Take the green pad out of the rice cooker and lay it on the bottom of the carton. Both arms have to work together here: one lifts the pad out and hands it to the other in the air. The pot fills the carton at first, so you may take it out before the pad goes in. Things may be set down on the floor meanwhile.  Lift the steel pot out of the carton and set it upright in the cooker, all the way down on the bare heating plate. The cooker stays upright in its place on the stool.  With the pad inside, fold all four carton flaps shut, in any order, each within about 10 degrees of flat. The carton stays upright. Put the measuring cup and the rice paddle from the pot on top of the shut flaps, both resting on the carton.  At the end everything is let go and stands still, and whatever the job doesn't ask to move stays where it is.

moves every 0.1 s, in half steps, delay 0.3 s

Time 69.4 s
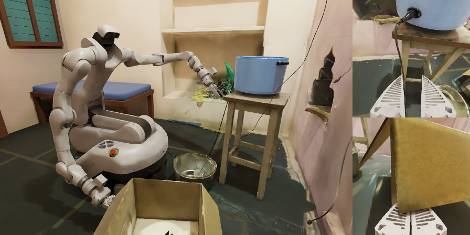C520 R436693427585540465468487406000e354587493 L582586589556571457447491416050e459512659

R477486462496506501500 L462590476517516495500
R478484460496508501500 L465582473517518493500
R477482458496508499500 L475570474517520489500e496546501
R475484462496508499500 L479560476515520488500e494554500
R479482463496506499500 L473568469514520490500
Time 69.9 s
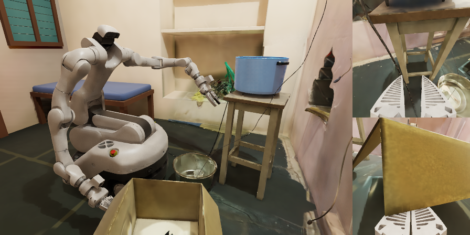C520 R433689421584538461464484408000e352587492 L577603585556573462436509424050e458519660

R478480460494508498500 L473570469515522488500
R479484463496508499500 L480550472510520489500
R475480457494508498500 L480548474510522489500e490544499
R466472446494510500500 L478556473514526486500e488552498
R472476454494508500500e484494492 L474552472510518491500
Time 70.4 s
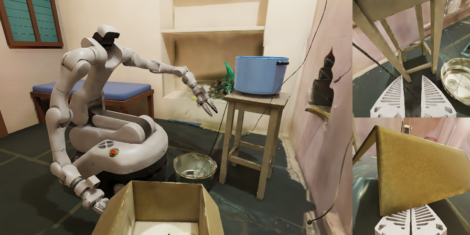C520 R429686413582536456459482410000e350586491 L571618580557573462426526438050e457528660

R468476453494508500500e486494491 L475544474509518493500
R462468440492510499500 L483540477511524487500
R465468443492510497500 L484536479508522488500e493528495
R466466446492508497500 L485534482510522489500e491530497
R468462442492508499500 L476546479510524489500
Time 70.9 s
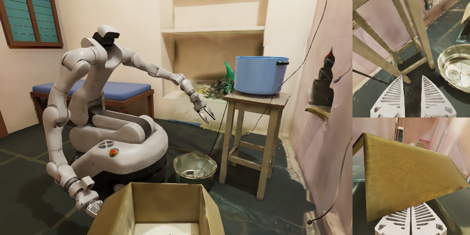C520 R423680402579532448454477414000e348585490 L566631574557571459419540457050e456535659

R472464448492506499500 L478540479510522491500
R470464447492508499500 L481532483510522491500
R471454443491508497500 L481530481510524489500
R476458449492506497500 L485526484510522491500e496520494
R478456450492506497500 L484526486510522491500e496520494
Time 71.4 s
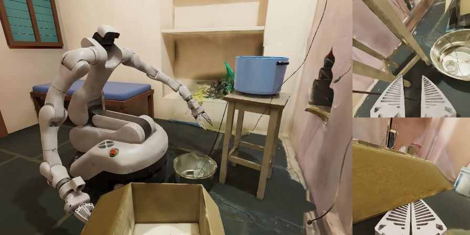C520 R418672391577528443449473418000e345583487 L561640571556570456417550476050e455539658

R479448446490506499500 L476532483510526491500
R479454450490506499500 L476532485509524493500
R481454453491506497500 L483522488509524493500
R484448450491504497500 L481524487512526491500
R485450452491504497500 L482520490509522493500
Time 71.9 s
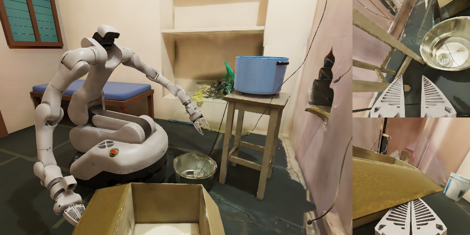C520 R414660378575521437444468424000e342582484 L555649568551570451419559500050e456542657

R490446456491504497500 L482516490509522493500
R493438453489504496500 L478520490512526491500e500512494
R493446459491502497500 L482518491511524493500e499514496
R502448465491500497500 L477520492508524494500
R513438464489500494500 L473520492510528495500
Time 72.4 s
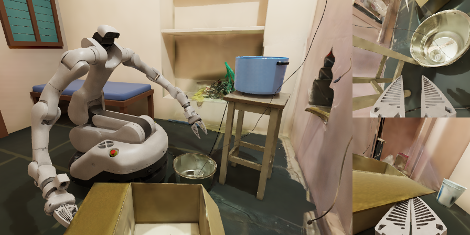C520 R413647368573513433441463428000e340580481 L550655566545572448426563523050e457544655

R513440469489500494500 L479516495510524495500
R523444476491496495500 L482510496509524493500
R534442482491492495500 L475514498511528493500
R533446484491494495500 L479510499510524495500
R543452494493492495500 L480508502510524495500
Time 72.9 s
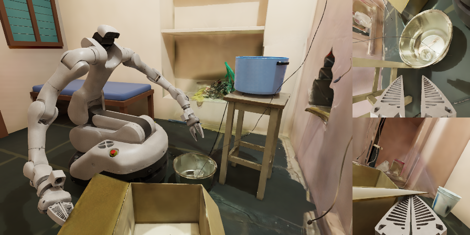C520 R416635361574505433440460430000e339579478 L543661565537575446436563543050e459545654

R555452500493490495500 L475512504511528493500
R551460501493490495500 L477510505510524495500
R552468508495490496500 L480504503510524497500
R565474521497486497500 L475506506510528495500
R562482524498486499500 L478506507510526495500e503502497
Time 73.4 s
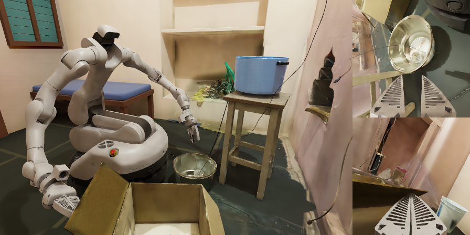C520 R427624360579498439443459429000e340578474 L536664565528579445450561561050e461544653

R558490527498486499500 L478504507510524497500e503502497
R564496535500486500500 L468508508510528497500
R558496533500488500500 L470506506510526497500
R555502537499486502500 L476502506508524496500
R557510542501486503500 L473504510510528497500
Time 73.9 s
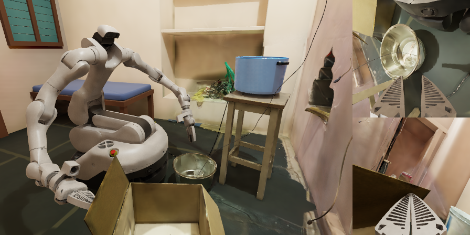C520 R441620366585495447450458424000e342578472 L529667567518583447468556577050e463543652

R552508538501486503500 L475502510510524497500
R549512541501486503500 L493496502505512498500
R551518548502486505500e515510505
R544518543502488505500
R540520542503490503500
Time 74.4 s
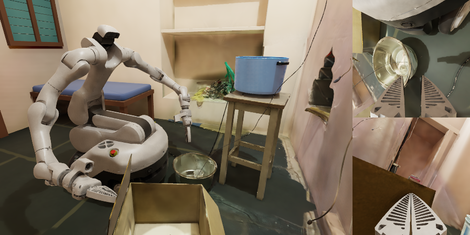C520 R454621375590496457460458419000e344580471 L523668569511586450483551584050e464542651

R542528549503486503500
R539526546505488504500
R500518542502490505500
R467522550499488508500
R449528554499488510500 Le493510502
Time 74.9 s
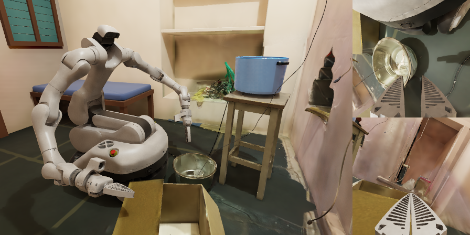C520 R464627387594501466469459414000e346581473 L523668569511586451484550585050e464542651

R448526551499488510500 Le493510502
R447524553501488509500 L492504499
R448524550501490509500
R448526550500490511500 L504496501
R450528552500488511500 L504498501
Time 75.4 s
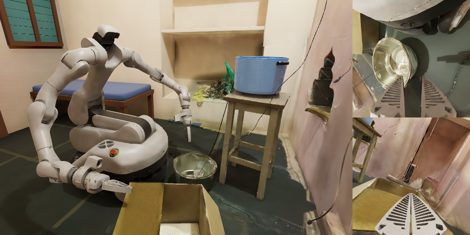C520 R456632398596506474479457412000e340578474 L523668569510586451484550585050e464543651

R452526551500488511500
R456532552502488511500
R457538555502488513500
R461538556502488513500
R467542556504488512500
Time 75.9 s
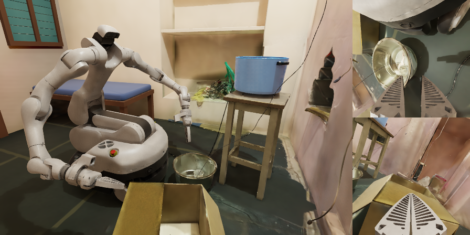C520 R444638411598514484491457410000e332573476 L523668569511586451484550585050e464543651

R472548560504486514500
R474548555504488514500
R481552553504488514500
R488558557504486514500
R491554550504488514500
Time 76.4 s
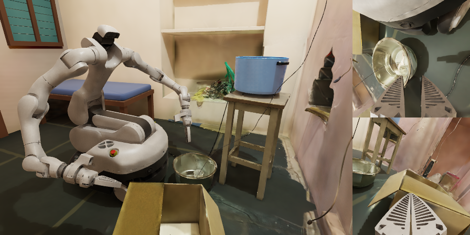C520 R437648424597524493504458409000e328571478 L523668569510586451484550585050e464543651

R500552547504488514500
R506554549504488514500
R509550546502488511500
R507530528500492506500
R508524520500494506500
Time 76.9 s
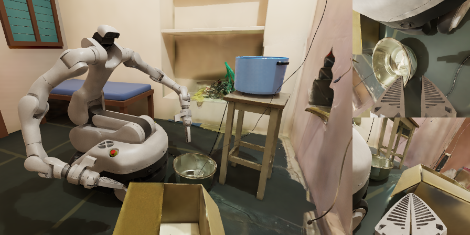C520 R436660436594534503517462409000e328571478 L523668569510586451484550585050e464543651

R510526520502494507500
R511524523502494505500
R510520519501494504500
R505518515501496504500
R504516512
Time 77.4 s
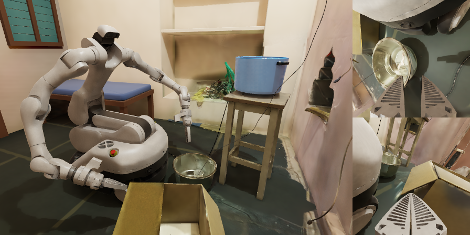C520 R438668443591540510525464410000e330572478 L523668569510586451484550585050e464543651

R504512512501496503500
R503512510
R504510508499498504500
R504510508
R502510507501498503500
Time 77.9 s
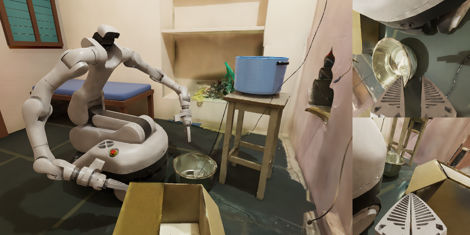C520 R439671446590541512528465410000e332574478 L523668569510586451484550585050e464543651

R497508503
R500502500
hold
hold
hold
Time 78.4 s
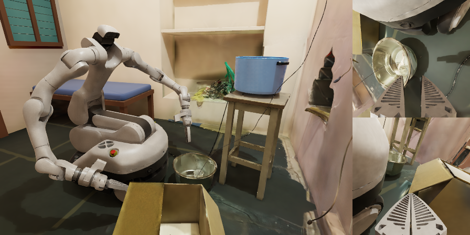C520 R440673447589543513530465411000e333574477 L523668569510586451484550585050e464543651

hold
R501502473492498504500
R502506446487496508500
R529520455489496507500
R554532485494498504500
R542522500
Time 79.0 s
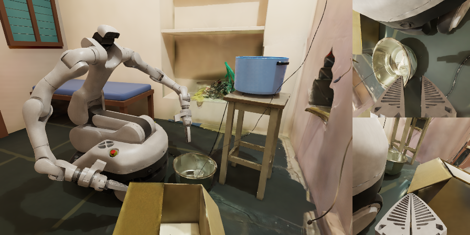C520 R440674443588545513532463413000e334575476 L523668569510586451484550585050e464543651

R518506498
R510490514499494497500
R517480529499490496500
R522472540500488494500
R519472543502488494500
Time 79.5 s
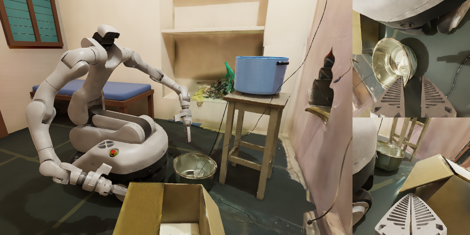C520 R447677441587547513533461414000e338576474 L523668569510586451484550585050e464543651

R514464543500484494500
R513456541498484493500
R505436534497484490500
R494420530496484488500
R489412526499490485500
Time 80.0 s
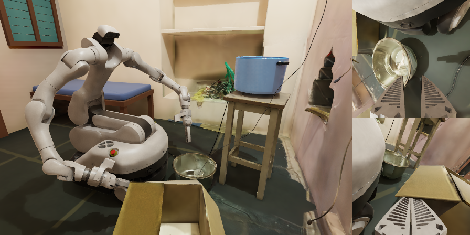C520 R453668451588541523540459418000e336575472 L523668569510586451484550585050e464543651

R489410524503494484500
R496410501503502484500
R500410481502506484500
R503418463502512484500
R505424451501514485500
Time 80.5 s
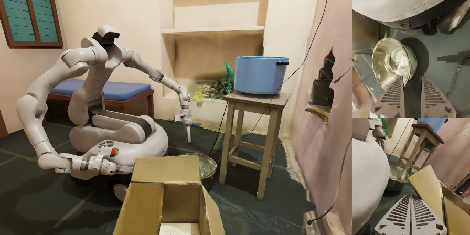C520 R453648456590531530542454422000e330569470 L523668569510586451484550585050e464543651

R504436436500516489500
R503446425497518490500
R499468419498520495500
R497482420497520497500
R495492437498514499500
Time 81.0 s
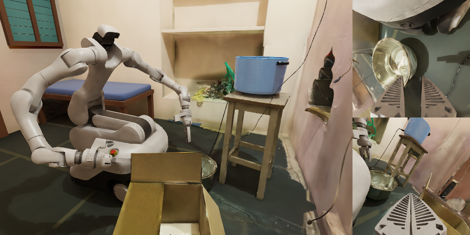C520 R455628443596518519526449418000e325565471 L523668569510586451484550585050e464543651

R492500433497514501500
R489504424496516505500
R490502433497516503500
R484510437496516505500e500502506
R479520429495516507500
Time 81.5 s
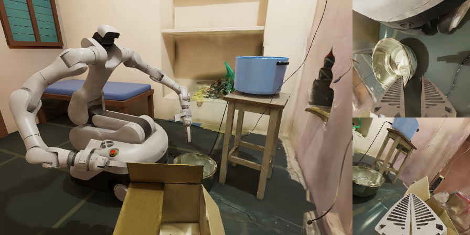C520 R454626426598518506515447416000e325564471 L523668569510586451484550585050e464543651

R479522439497514508500
R473518444502516505540
R463516438507520505540
R454522433508524507540
R453526435508524507540
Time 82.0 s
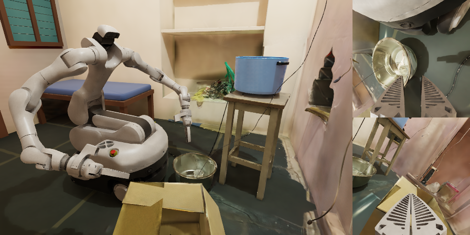C520 R450629413597522494507447416011e324564471 L523668569510586451484550585050e464543651

R453526436511524506540
R453526435511524506540
R458530434511524506540
R460534435511524506531
R461534435511524506515
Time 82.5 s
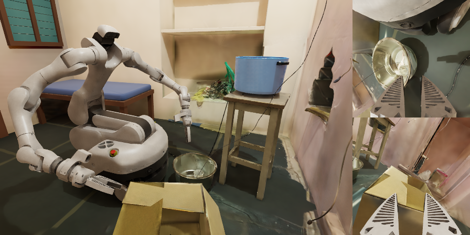C520 R441634399594527480494454412082e323563473 L523668569510586451484550585050e464543651

R468534434511524506505
R471536432511524506500
R473534433511524504500
R475536434511524504500
R477540432513524505500
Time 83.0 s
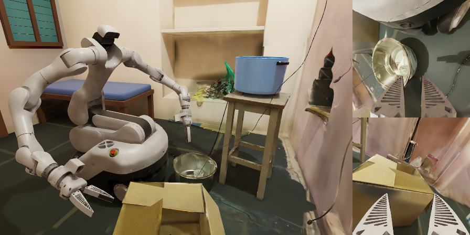C520 R431644383586536464478463410118e323564474 L523668569510586451484550585050e464543651

R479536439512522502500
R483536441512524502500e526524499
R483542441514526503500
R486534444514522503500
R488534443515524501500
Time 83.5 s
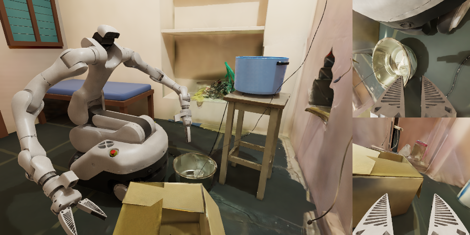C520 R426654369577543453461472412118e328568472 L523668569510586451484550585050e464543651

R489538437515526501500
R493532449512520502500
R497534450515522501500
R497538444517528500500
R500528458513520500500
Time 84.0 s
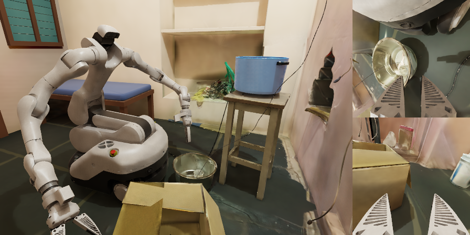C520 R423663358567550445446482418118e335573470 L523668569510586451484550585050e464543651

R508522465513518500500
R508526465515520501500
R510524465513518500500
R508514477508512501500
R507510481506510500500
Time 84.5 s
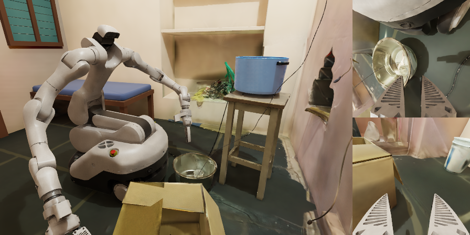C520 R423670348557558441432492427118e344577466 L523668569510586451484550585050e464543651

R508512484507510498500
R508512484507510498500
R507510487506510500500
R506508489506508502500
R505508491504506499500
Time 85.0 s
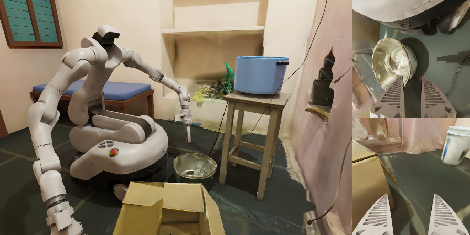C520 R426674342551562440425498434118e352579463 L523668569510586451484550585050e464543651

R503506491504506499500
R503508491504506499500
R503506492504506501500
R499504496
hold
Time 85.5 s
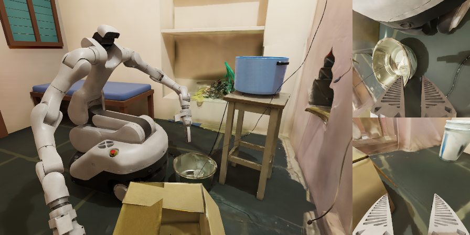C520 R427676340548564440422501438118e356580461 L523668569510586451484550585050e464543651

hold
hold
hold
hold
hold
R521510482497496501500
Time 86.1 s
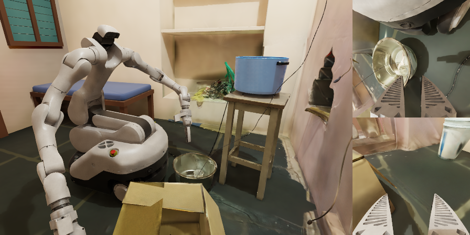C520 R427676340547565440421501439118e358580460 L523668569510586451484550585050e464543651

R542518464494490504500
R544514459495492502500
R535510461
R528516470
R527516471
R522504480
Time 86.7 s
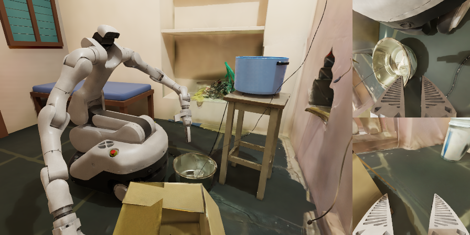C520 R432681335547565441423498436118e369580456 L523668569510586451484550585050e464543651

R515494488
R514480486501506492500
R514466478503512484500
R519452471501512479500
R516452474500510481500
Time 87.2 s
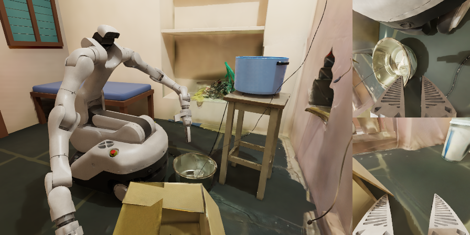C520 R437683330548564440422500437118e382579452 L523668569510586451484550585050e464543651

R519436471497508480500
R518424466495506479500
R501418473493504483500
R488412479494500487500
R486412485492496493500
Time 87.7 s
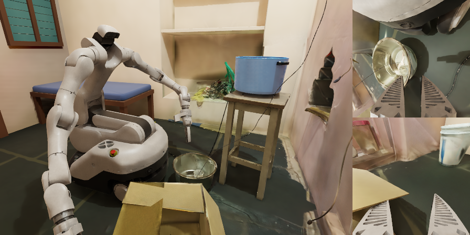C520 R442669322553555435418513444118e380578451 L523668569510586451484550585050e464543651

R489414490489494494500
R495410496487490493500
R496410501489488496500
R505420527490482499500
R513432553494478500500
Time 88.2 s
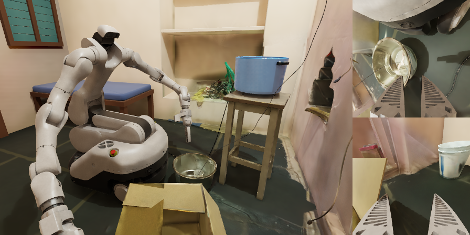C520 R443646317559544433421518442118e367578452 L523668569510586451484550585050e464543651

R511464572497478503500
R509486577501480504500
R504500567502484505500
R500506566504486508500
R500510572504484508500e460494522
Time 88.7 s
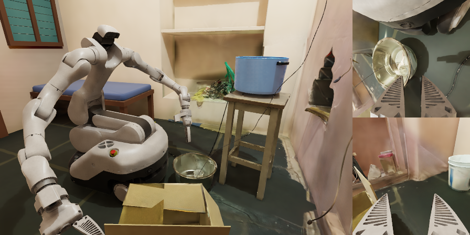C520 R447628328571539441432514428118e352574454 L523668569510586451484550585050e464543651

R496514564504488508500e467496522
R492522565503488510500
R489524568504488512500
R486524557505490510500
R508518549502494505500
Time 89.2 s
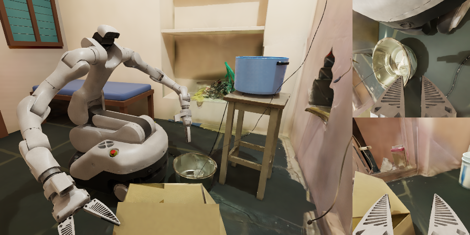C520 R449629343575544450439514422118e343572458 L523668569510586451484550585050e464543651

R531510549499496502500
R546510557499494502500
R530506536
R530504534
R541506544497496501500
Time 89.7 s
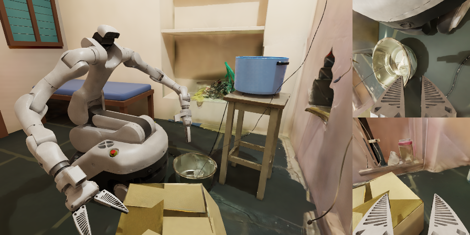C520 R453633357576548456444512418118e339571462 L523668569510586451484550585050e464543651

R551506554498494499500
R534500531
R533498533496498499500
R541502544496496501500
R549500553
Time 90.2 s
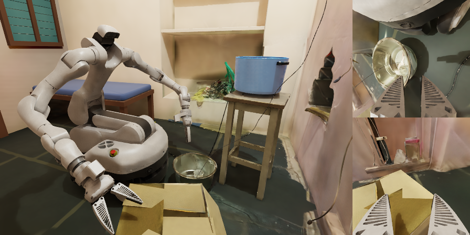C520 R463635369577548459448512416118e340574464 L523668569510586451484550585050e464543651

R534496531
R532500535498498499500
R540502544497496501500
R549500553
R533496533e516514514
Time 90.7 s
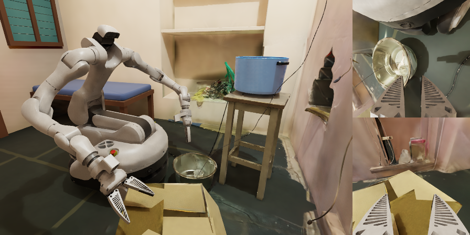C520 R473636380578548460449511414118e342576467 L523668569510586451484550585050e464543651

R532496535498496499500
R539500546
R546500555497496501500
R532496535
R532494535
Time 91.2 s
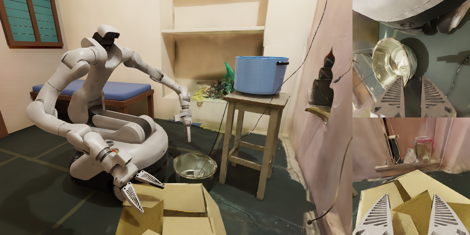C520 R482636390579548462452510413118e345579469 L523668569510586451484550585050e464543651

R539498546498498499500
R546498555
R531496532497498501500
R532496535
R539498546497498501500
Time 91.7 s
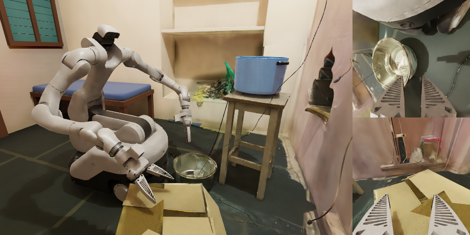C520 R492637405580548464454509412118e349582471 L523668569510586451484550585050e464543651

R546496557498496499500
R531494532
R530496534497498501500e526514518
R536500547e532516522
R547498559499498502500
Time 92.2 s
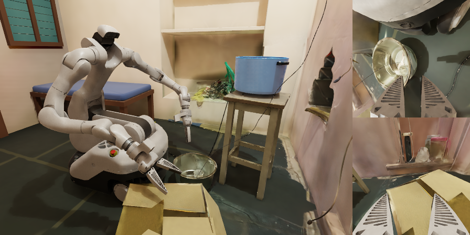C520 R501637416580549465456509410118e354585474 L523668569510586451484550585050e464543651

R533494533
R533494533
R537502545499498502500
R544506556499498504500
R529500532
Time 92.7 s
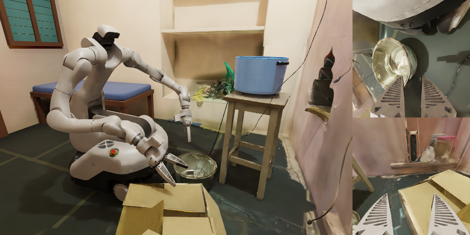C520 R509637427580550466457507410118e361588478 L523668569510586451484550585050e464543651

R530504534499498504500
R536512542
R545512552498498506500
R531506532
R532512528500500506500
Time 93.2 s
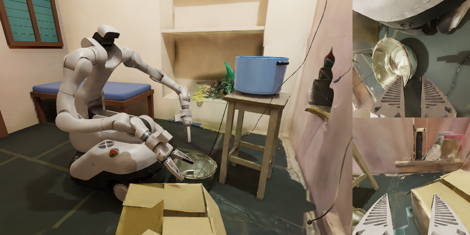C520 R517639439579552468459506409118e368590481 L523668569510586451484550585050e464543651

R536528536499500508500
R545532548499500510500
R530520528500500506500e543502528
R531528515499500508500
R533550514499502515500
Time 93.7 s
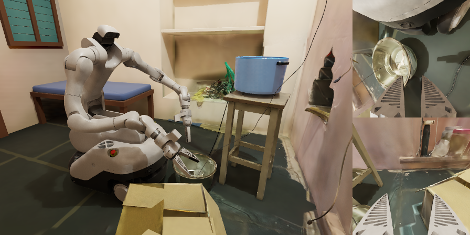C520 R525645450576557469460503408118e379591486 L523668569510586451484550585050e464543651

R538556518498502516500
R529534508499500510500
R523528495499500510500
R517532489499502510500
R517530489499502510500
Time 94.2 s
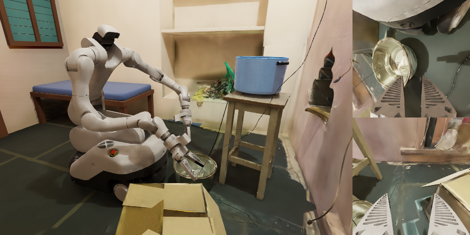C520 R532656456569565468460498409118e392590491 L523668569510586451484550585050e464543651

R512524489497502508500
R510518491498500506500
R509514493498500506500
R508512494
R507510498499500504500
